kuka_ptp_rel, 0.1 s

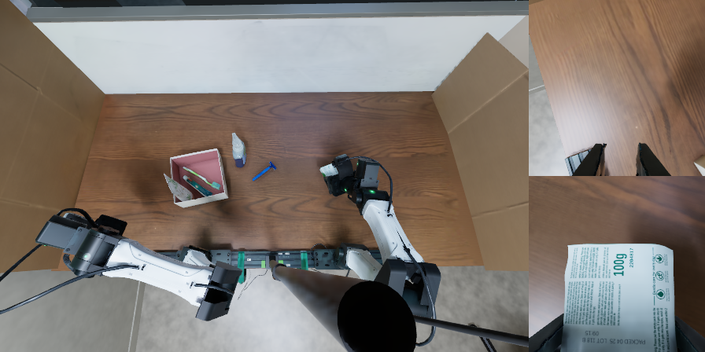R joints -5 70 34 -21 -18 -21, 295 -230 105, 54 24 -80, 35 -93 -4, 50. L joints 69 54 65 -66 0 0, 79 470 267, 19 53 -83, 94 -33 0, 19. Camera 28 31 907, 32 0 -95, -1 -100 0

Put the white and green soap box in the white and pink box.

R: PTP_REL {A1 3.19, A2 0.06, A3 1.24, A4 -1.08, A5 1.31, A6 1.72}
R: GRIP(9.4)
L: GRIP(19.4)
